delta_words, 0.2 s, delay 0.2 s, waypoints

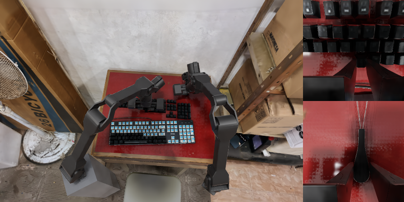R 214 908 551, -5 94 35, 99 0 13, 20. L -18 914 436, 0 100 1, 100 0 -6, 12. Camera 933, 1 88 47, 100 -1 0

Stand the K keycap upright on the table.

R right 0 tipaway 0 open 18 L right 0 tipnear 1 open 4
